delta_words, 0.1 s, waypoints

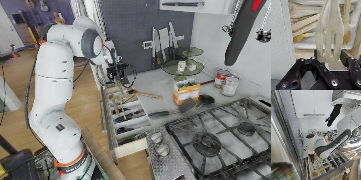R -205 564 964, 5 100 5, -96 6 -27, 54. Camera 590, -6 57 82, 99 10 0

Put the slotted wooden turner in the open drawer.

R right 20 down 90 away 20 tipaway 1 cw 3 tipright 2 close 40
